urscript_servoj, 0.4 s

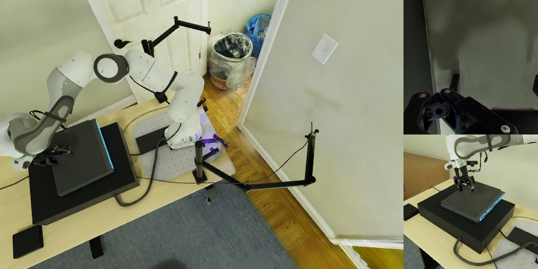R joints -44 -57 -119 -80 -47 93 -72, 650 -50 46, -25 -3 -97, -97 -4 25, 84. Camera 169 540 1018, -18 -40 -90, -91 41 0
servoj([-0.7650, -0.9912, -2.0787, -1.3935, -0.8256, 1.6234, -1.2551])
rq_move(0)

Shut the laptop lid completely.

servoj([-0.7692, -1.0213, -2.0815, -1.3797, -0.8490, 1.6719, -1.2818])
